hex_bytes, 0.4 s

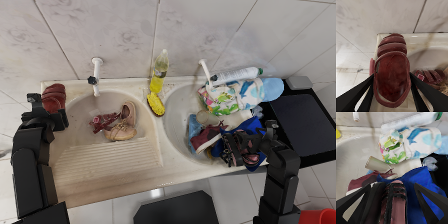R 446 547 200, -14 64 76, 98 -3 20, 99. L -335 572 240, -23 62 75, 97 7 24, 68. Camera 638, 16 89 43, 98 -18 0

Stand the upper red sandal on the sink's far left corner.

8008008008008008000227B77FD86D7F380280EBBD
